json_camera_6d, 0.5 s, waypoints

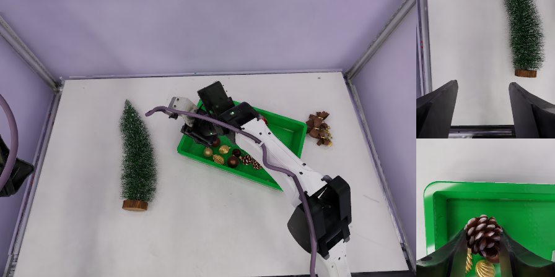R -31 -10 739, -57 11 81, 32 -88 34, 31. L -352 48 417, -2 -35 94, 100 -1 1, 59. Camera 758, 0 -41 -91
{"right": {"position": [-0.031, -0.010, 0.739], "rotation": [-0.756, -0.454, -0.472, 0.317, -0.884, 0.343], "gripper": 0.031}, "left": {"position": [-0.352, 0.048, 0.417], "rotation": [-0.006, -0.937, -0.348, 1.000, -0.012, 0.013], "gripper": 0.059}}

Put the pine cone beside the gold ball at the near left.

{"right": {"position": [-0.095, 0.017, 0.666], "rotation": [-0.665, -0.554, -0.501, 0.452, -0.832, 0.320], "gripper": 0.000}, "left": {"position": [-0.351, 0.048, 0.417], "rotation": [-0.013, -0.936, -0.352, 1.000, -0.016, 0.008], "gripper": 0.058}}
